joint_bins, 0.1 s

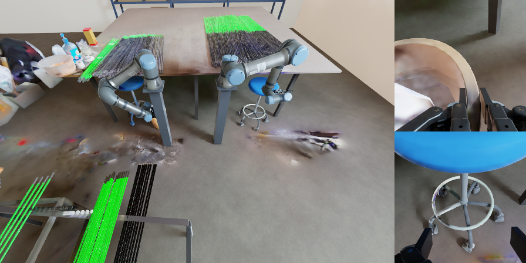R joints -175 -163 -108 7 134 -82, 93 -819 -283, 70 -2 -72, -3 -100 0, 88. L joints 17 -206 -106 -9 69 173, 217 372 -549, 55 -58 -60, -79 -60 -14, 18. Camera -1160 -15 759, 65 -2 -76, -4 -100 0

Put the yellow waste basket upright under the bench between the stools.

128 128 128 128 128 128 255 128 127 129 128 128 128 0
